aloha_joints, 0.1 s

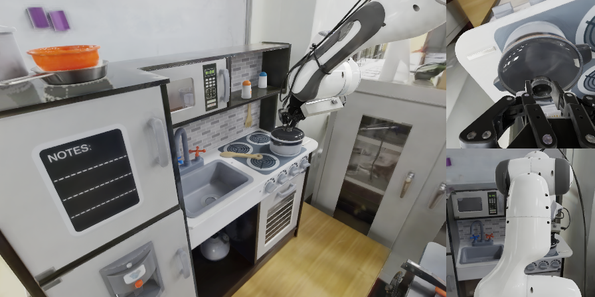R joints -14 26 -7 -111 7 159 -7, 672 -261 99, 37 -14 -92, 36 93 0, 31. Camera 238 455 458, 65 -58 -49, -68 -74 -3
[-0.248, 0.457, -0.125, -1.939, 0.122, 2.783, -0.114, 0.34]

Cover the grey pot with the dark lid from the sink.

[-0.249, 0.481, -0.122, -1.922, 0.124, 2.801, -0.116, 0.00]
